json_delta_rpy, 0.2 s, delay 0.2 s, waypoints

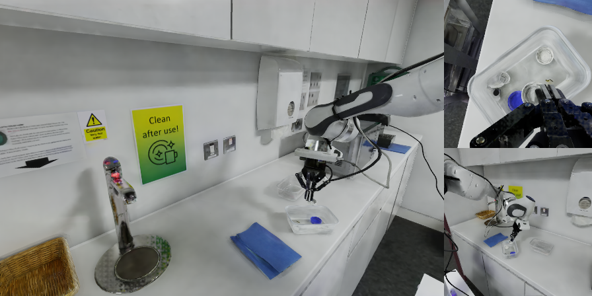R 497 -38 108, -15 36 -92, 95 31 -3, 5. Camera 141 643 539, 75 -58 -32, -61 -79 0

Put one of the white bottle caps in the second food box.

{"arm": {"position": {"x": 69.5, "y": -40.8, "z": 0.0}, "rotation": {"roll": -5.5, "pitch": -0.4, "yaw": -5.9}, "grip": 0.01}}
